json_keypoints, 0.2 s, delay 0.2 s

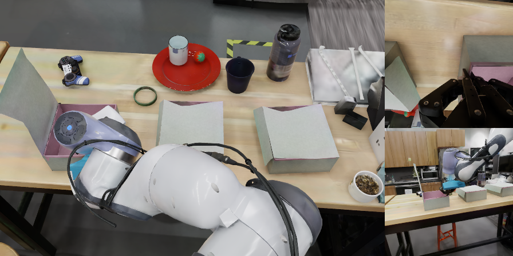R 601 232 79, 41 -14 -90, 31 95 0, 5. Camera 5 175 941, 55 -19 -81, -32 -95 0
{"arm": {"points": [551.5, 248.6, 186.8, 597.1, 220.5, 78.7, 604.8, 243.8, 78.7]}}

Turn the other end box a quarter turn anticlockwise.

{"arm": {"points": [569.7, 213.9, 202.4, 620.8, 198.6, 94.4, 623.0, 218.5, 94.5]}}
